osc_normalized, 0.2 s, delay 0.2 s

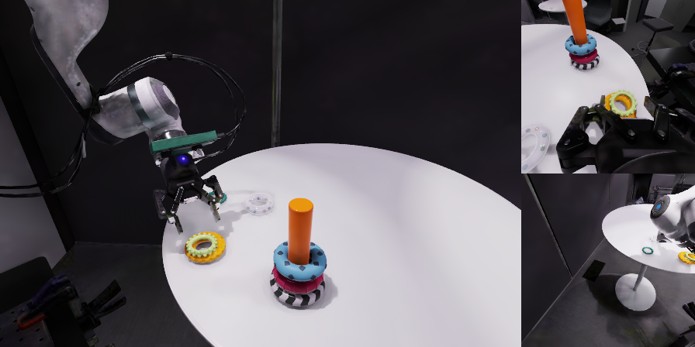R 453 -20 68, -20 -76 -62, -97 24 3, 79. Camera 189 -489 481, 60 63 -48, 72 -70 -2

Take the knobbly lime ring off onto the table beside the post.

[-0.008, -0.018, -0.033, -0.006, -0.006, 0.001, -0.79]
